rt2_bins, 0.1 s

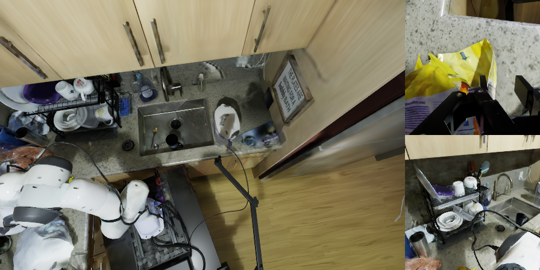R 247 436 288, 10 -28 -96, -99 10 -13, 40. Camera -156 -297 1464, 34 -15 -93, -40 -92 0

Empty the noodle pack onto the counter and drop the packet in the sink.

0 128 126 118 128 128 129 141
